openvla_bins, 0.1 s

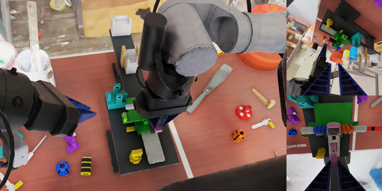R 35 69 679, -13 54 83, 96 -13 24, 15. L -107 33 555, 50 19 84, -69 -50 53, 18. Camera 856, 14 -53 -83

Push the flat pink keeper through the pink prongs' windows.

128 127 129 128 128 128 0 128 128 128 128 128 128 45
